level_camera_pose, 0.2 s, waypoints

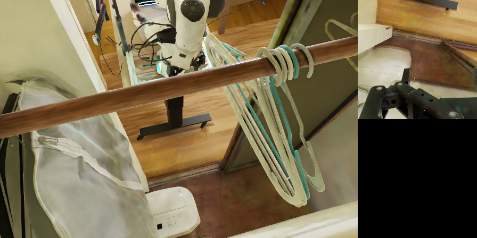R 25 890 607, -4 100 3, 90 3 43, 83. Camera 1394, 0 91 42, 100 0 0
R506723402496600503590503543083

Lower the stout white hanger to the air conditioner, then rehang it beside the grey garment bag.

R506716401499600497590502543083
